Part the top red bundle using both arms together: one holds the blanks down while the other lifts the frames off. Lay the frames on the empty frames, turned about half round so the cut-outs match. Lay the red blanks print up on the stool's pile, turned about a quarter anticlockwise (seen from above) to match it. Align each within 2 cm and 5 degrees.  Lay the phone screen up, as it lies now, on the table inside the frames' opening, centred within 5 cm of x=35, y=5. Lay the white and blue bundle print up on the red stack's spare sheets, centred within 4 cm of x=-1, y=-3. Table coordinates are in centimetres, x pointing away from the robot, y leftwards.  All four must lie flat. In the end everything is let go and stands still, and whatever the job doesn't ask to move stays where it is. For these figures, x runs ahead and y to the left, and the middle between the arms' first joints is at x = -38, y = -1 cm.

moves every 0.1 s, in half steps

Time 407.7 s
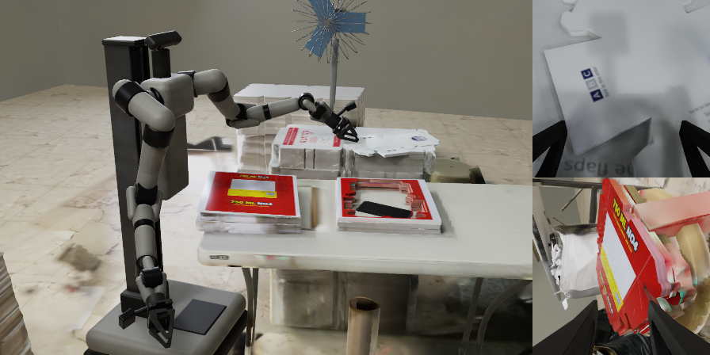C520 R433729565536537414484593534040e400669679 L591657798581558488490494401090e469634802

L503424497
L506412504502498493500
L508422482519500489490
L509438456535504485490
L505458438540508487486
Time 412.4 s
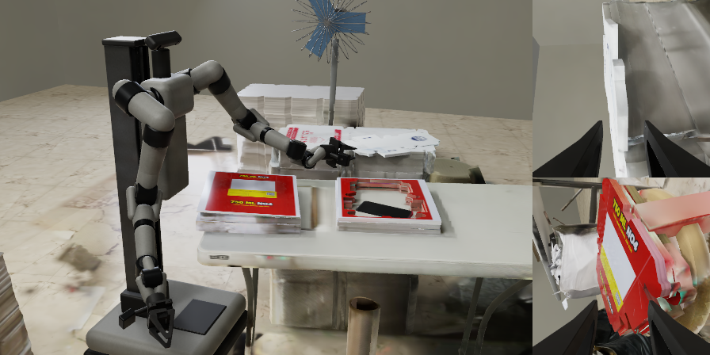C520 R433729565536537414484593534040e400669679 L583659757592512537488599497032e478636785

L512496498503502490500e483536483
L524504506
L517510504
L517504504
L522498501e497512482
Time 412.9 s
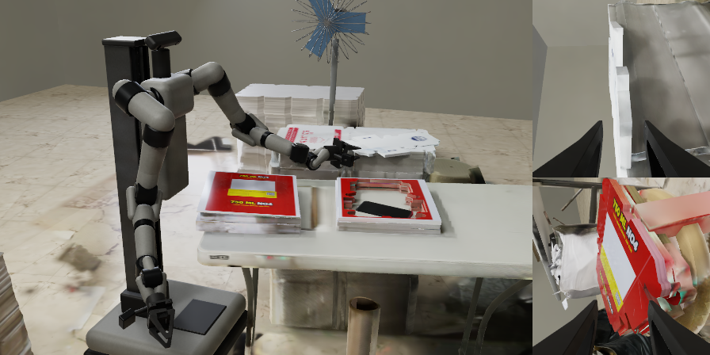C520 R433729565536537414484593534040e400669679 L588659759593510536491600497032e477639782

L521496505e497514482
L508502499
L504514499
L509510501
L512504504
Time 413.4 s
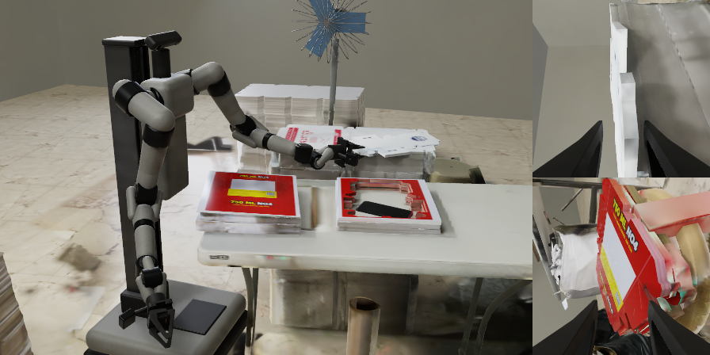C520 R433729565536537414484593534040e400669679 L591659760593510536491600497032e477641780

L513500501e499510485
L513494501e498512484
L506500498
L499512496499500503468
L497512497501500502468
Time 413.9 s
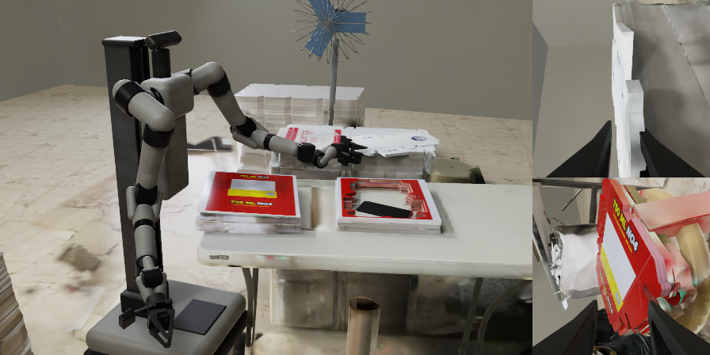C520 R433729565536537414484593534040e400669679 L594658761593509536491600497013e477642778

L497506497500500500482
L497504497500500500492
L499504496500500500492
L499504498500500500493
L497504499
L497504499
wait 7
L495454491502504493493
L492408484503510486493
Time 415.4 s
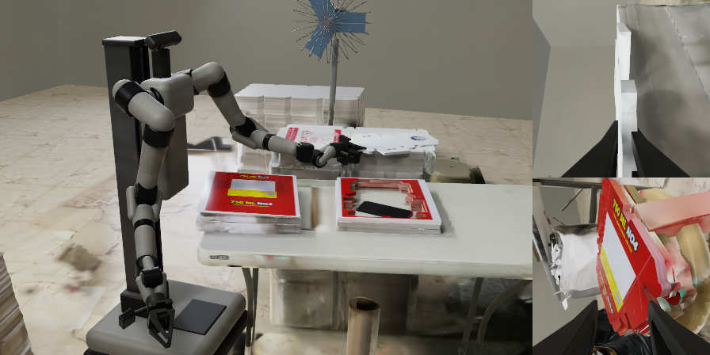C520 R433729565536537414484593534040e400669679 L592655759594507534494600497008e476642780

L485394465503524484493
L480402463501534487494
L470420460504540488494
L466440461504540494494
L465454468503538497494
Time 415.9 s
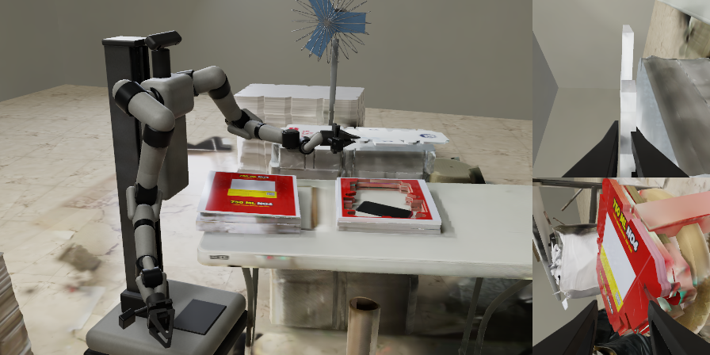C520 R433729565536537414484593534040e400669679 L584643748600505504495600495007e471637796

L465454470502538495494
L462458472504538492494
L458466473505540492494
L455468476505540490494
L454464479503538484494
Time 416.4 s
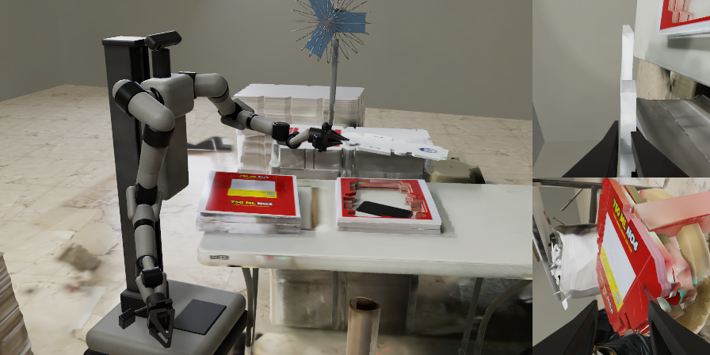C520 R433729565536537414484593534040e400669679 L574644741596510473489599496007e463632809

L452462479501540480494
L447464479501540480494
L445466478502540482494
L443466474502542482494
L442462470502542482494e482476521
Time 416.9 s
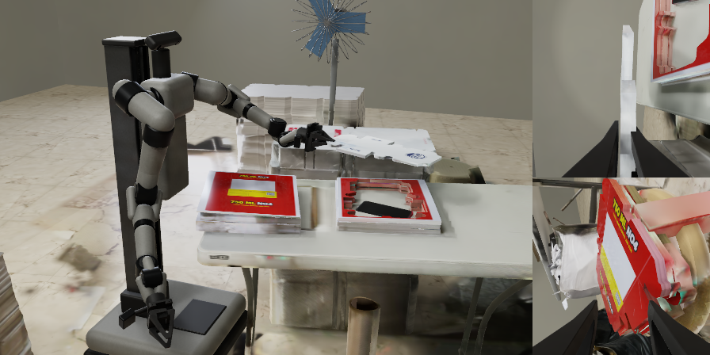C520 R433729565536537414484593534040e400669679 L559642735579504439494600498007e459620819

L441460468503542484494e480492516
L436470464502542489494
L428484463504542492494
L428472467500540489494
L429466469498540490494e475524503
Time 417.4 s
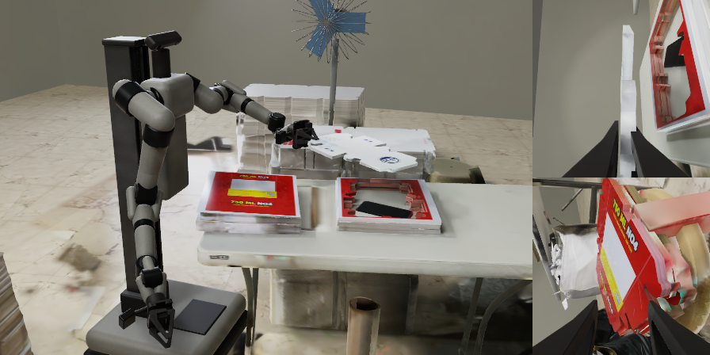C520 R433729565536537414484593534040e400669679 L542639728553502415498600501007e454618822

L452476479497526493494e475540496
L458488490502524495494
L448484492503528497494
L449484485503526497494e482526496
L447494490503526497494e478534493
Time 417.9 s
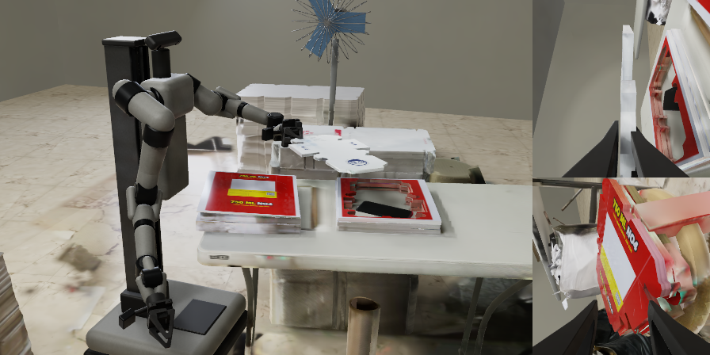C520 R433729565536537414484593534040e400669679 L528638725532501405497600500007e449625822

L439490497502530493494
L448484498502526493494
L449492502502524495494
L437496502502532495494e491520493
L448492498502526493494e491526488
